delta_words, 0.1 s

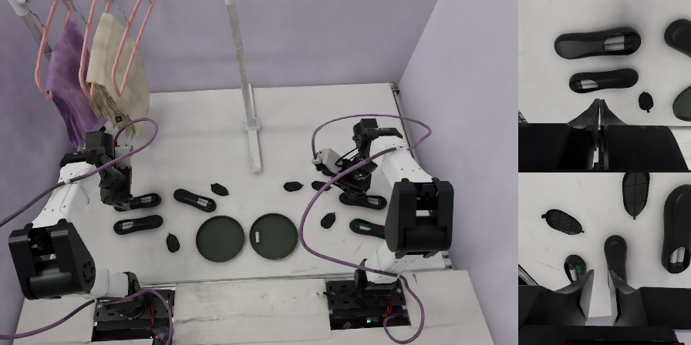R 257 887 446, -25 97 0, 28 7 96, 21. L -378 866 405, -1 98 22, 100 -1 7, 3. Camera 967, -1 86 50, 100 1 0

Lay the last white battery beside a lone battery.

R left 73 up 4 near 37 tipnear 5 cw 20 tipright 6 open 1 L open 1
